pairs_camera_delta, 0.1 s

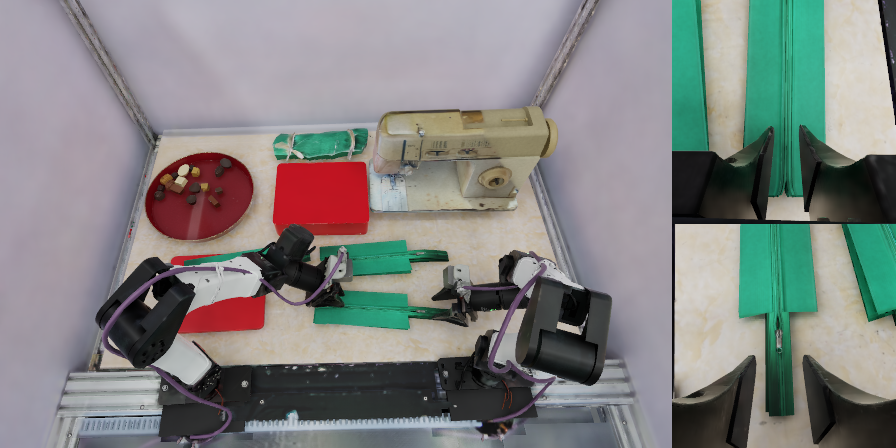R 231 191 933, -88 17 45, 10 -86 51, 41. L 12 171 943, 85 36 39, -7 81 -59, 22. Camera 954, -2 -51 -86

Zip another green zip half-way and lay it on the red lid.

R: position x=+0 y=+0 z=+0 grip=+2 | L: position x=+49 y=-12 z=-6 rotation rx=+3.4 ry=+0.5 rz=-2.4 grip=+1
